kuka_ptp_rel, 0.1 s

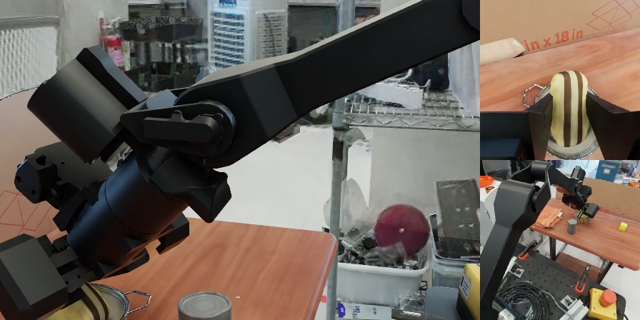R joints 7 143 117 -21 16 15, 638 31 54, 69 -19 -70, -26 -97 1, 31. Camera 311 479 335, 32 -90 -30, -94 -33 0

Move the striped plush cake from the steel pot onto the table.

GRIP(25.4)
